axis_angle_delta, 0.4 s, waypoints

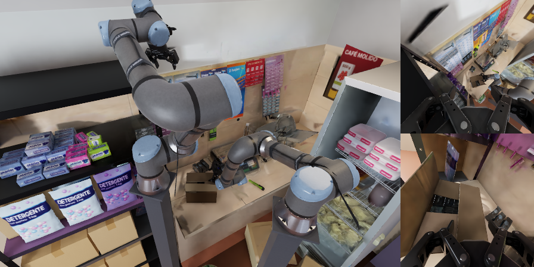R 535 172 -484, 2 69 -73, 92 27 29, 88. L 369 364 406, 46 -1 -89, 1 -100 2, 88. Camera -538 -82 748, 77 23 -60, 29 -96 0

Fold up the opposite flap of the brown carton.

right position: -1.4 3.4 0.0; rotation: -0.64 -0.72 -0.27 4.3
